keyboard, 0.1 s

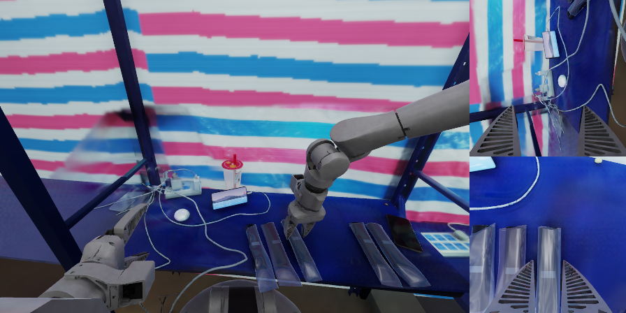R 209 537 462, -3 98 18, 99 0 14, 49. L -235 391 348, 0 38 93, -3 93 -38, 119. Base. Camera 565, 0 45 89, 100 0 0

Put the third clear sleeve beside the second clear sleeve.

R> f2 s1 x43
